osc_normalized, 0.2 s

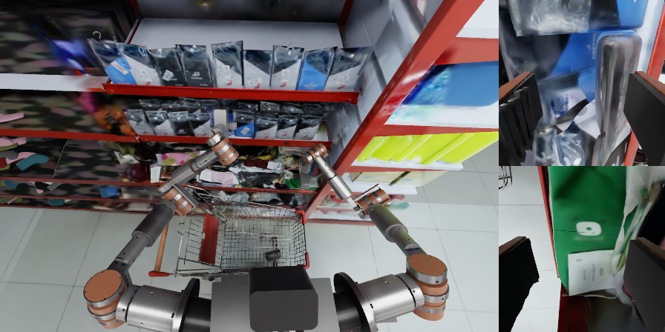R 546 -264 394, 8 -15 -99, 99 -8 9, 50. L 650 137 785, 75 -3 -66, -65 5 -75, 48. Camera 25 55 1538, 48 -2 -88, -4 -100 0

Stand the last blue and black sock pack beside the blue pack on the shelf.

[0.000, 0.000, 0.000, 0.000, 0.000, 0.000, -0.39, 0.070, -0.004, 0.012, -0.002, -0.118, -0.001, -0.36]
